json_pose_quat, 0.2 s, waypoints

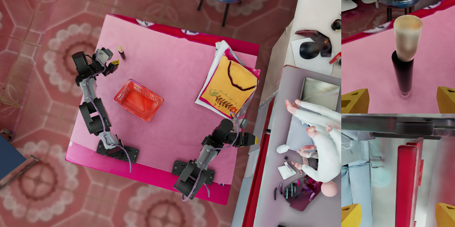R 199 -409 136, 13 -96 -25, 5 -24 97, 61. L 418 324 127, 78 -46 -43, -51 -86 2, 56. Camera -100 -104 1957, 18 5 -98, 27 -96 0
{"right": {"position": [0.199, -0.409, 0.136], "rotation": [0.612, 0.787, 0.061, 0.037], "gripper": 0.061}, "left": {"position": [0.418, 0.324, 0.127], "rotation": [0.147, 0.817, -0.217, 0.513], "gripper": 0.056}}

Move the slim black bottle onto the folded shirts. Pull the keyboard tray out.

{"right": {"position": [0.204, -0.411, 0.138], "rotation": [0.612, 0.787, 0.069, 0.048], "gripper": 0.060}, "left": {"position": [0.425, 0.326, 0.127], "rotation": [0.143, 0.815, -0.220, 0.516], "gripper": 0.055}}
